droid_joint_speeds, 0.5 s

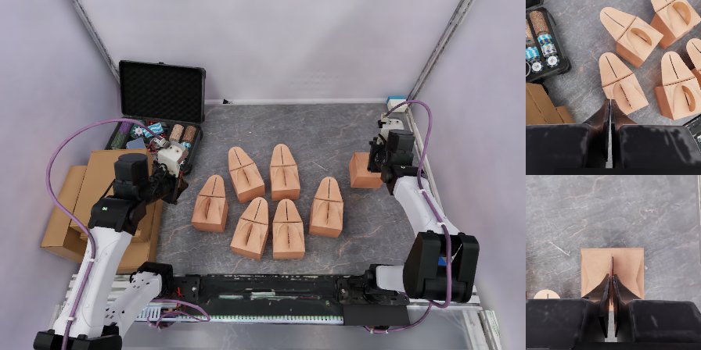R joints -5 77 51 -13 -1 -2, 376 -329 153, 78 -3 -63, -4 -100 0, 4. L joints -7 48 54 -44 18 14, 240 228 239, 70 -41 -59, -50 -87 0, 0. Camera -139 -8 952, 50 3 -87, 2 -100 -2

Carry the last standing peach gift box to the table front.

[-0.04, -0.47, -0.32, -0.15, -0.05, -0.03, 1.00, 0.00, 0.00, 0.00, 0.00, 0.00, 0.00, 1.00]
